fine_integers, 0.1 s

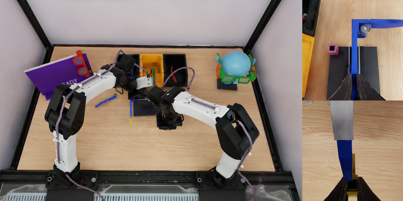R 210 -87 79, -3 -1 -100, 6 -100 1, 11. L 358 4 109, 3 -65 -76, -100 -6 1, 7. Camera -164 -6 964, 50 -1 -87, 0 -100 1
20969,-8747,7870,31317,961,-428,1092,35846,427,10949,18749,-17594,6818,697

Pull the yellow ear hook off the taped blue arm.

21239,-8589,7982,31327,867,-247,0,34899,1676,8410,19418,-17626,5644,224
